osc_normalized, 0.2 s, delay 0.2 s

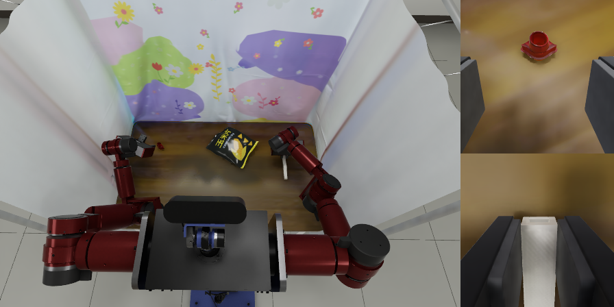R 534 -320 30, 10 -5 -99, 1 -100 6, 15. L 526 361 133, 51 -23 -83, -43 -90 -1, 50. Camera -89 -49 1257, 46 1 -89, 2 -100 0

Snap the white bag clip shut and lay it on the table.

[0.000, -0.003, 0.000, 0.000, 0.000, 0.000, 0.70, 0.000, 0.000, 0.000, 0.000, 0.000, 0.000, -0.27]
